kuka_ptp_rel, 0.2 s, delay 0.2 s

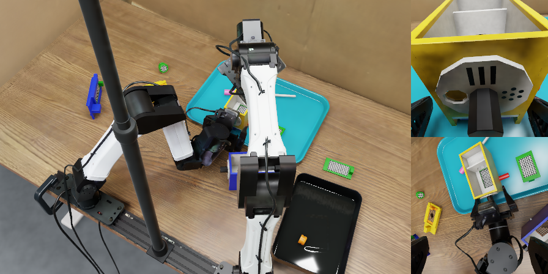R joints 32 106 116 -74 -2 55, 369 -17 288, 39 26 -89, -30 -87 -39, 89. L joints -40 130 46 61 -40 -13, 426 34 35, 95 3 -30, 2 -100 -3, 89. Camera -259 -285 1067, 48 29 -83, 51 -86 -1

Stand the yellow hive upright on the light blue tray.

R: GRIP(89.6)
L: PTP_REL {A1 3.02, A2 -9.26, A3 -6.67, A4 -2.39, A5 7.55, A6 3.79}
L: GRIP(89.6)
